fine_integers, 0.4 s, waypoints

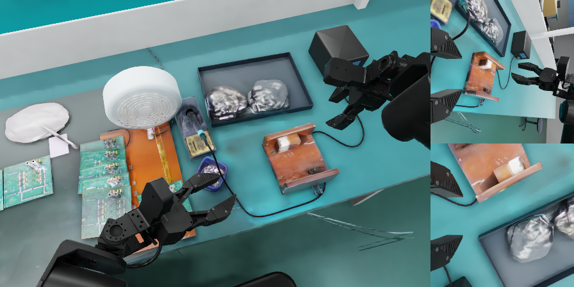R 486 -421 106, 26 7 -96, 85 -48 20, 64. L 346 -60 160, 31 -84 -45, -94 -34 0, 51. Camera 165 11 763, 43 -13 -89, -29 -96 0
48625,-42097,10579,26116,15530,3990,6367,34550,-6047,16042,18538,-12967,11418,5089

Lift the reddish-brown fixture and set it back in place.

48557,-43873,9289,24857,18087,1284,5008,33947,-21834,11783,17178,-16174,8724,4629
